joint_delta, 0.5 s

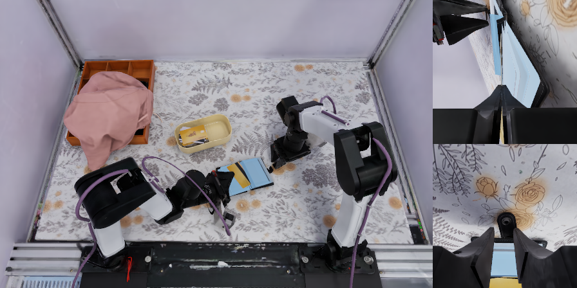R joints 18 109 70 -52 -1 84, 301 -171 20, -1 1 -100, -91 -41 0, 24. L joints -55 103 22 56 12 93, 238 -20 46, 36 -84 -41, -17 37 -91, 0. Camera -173 8 964, 50 2 -87, 1 -100 -2

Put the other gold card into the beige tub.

R498508484510507494476 L500500500500499500499
